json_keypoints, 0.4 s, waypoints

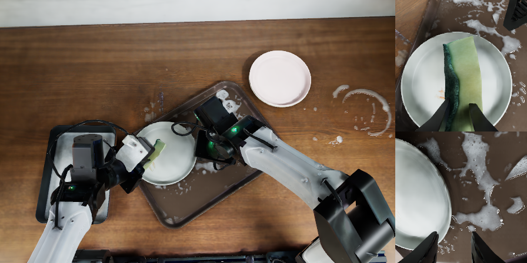R 281 -8 78, 14 29 -95, -14 -94 -31, 32. L 262 145 98, 48 -55 -68, -75 -66 1, 17. Camera 32 21 894, 35 -1 -93, -3 -100 0
{"right": {"points": [263.9, -42.8, 191.4, 284.1, 16.9, 86.1, 276.9, -32.0, 69.8]}, "left": {"points": [204.8, 211.4, 179.5, 248.3, 132.7, 97.9, 276.1, 157.5, 97.4]}}

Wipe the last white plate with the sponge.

{"right": {"points": [259.4, -33.2, 191.5, 282.9, 25.5, 86.1, 274.7, -24.5, 69.8]}, "left": {"points": [205.7, 211.4, 180.8, 255.8, 139.0, 98.7, 270.7, 152.4, 98.4]}}
